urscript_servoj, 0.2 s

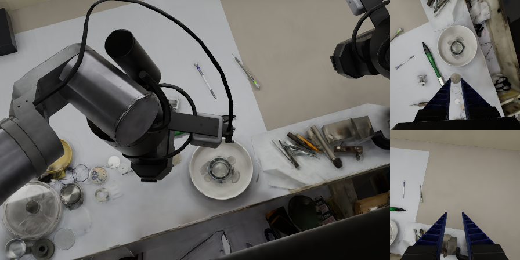R joints -19 -49 13 -102 -42 70 -74, 437 -326 92, 49 7 -87, 14 -99 0, 39. L joints -69 29 -71 -73 78 66 143, 363 -5 52, -10 -27 -96, -93 36 0, 27. Camera 140 23 884, 29 -9 -95, -29 -96 0
servoj([-0.3240, -0.8479, 0.2197, -1.7846, -0.7372, 1.2211, -1.2918]) # right
rq_move(158) # right
servoj([-1.2048, 0.5048, -1.2391, -1.2815, 1.3693, 1.1546, 2.4991]) # left
rq_move(189) # left

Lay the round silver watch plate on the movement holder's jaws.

rq_move(157) # right
servoj([-1.2027, 0.5076, -1.2341, -1.2906, 1.3519, 1.1437, 2.4000]) # left
rq_move(204) # left
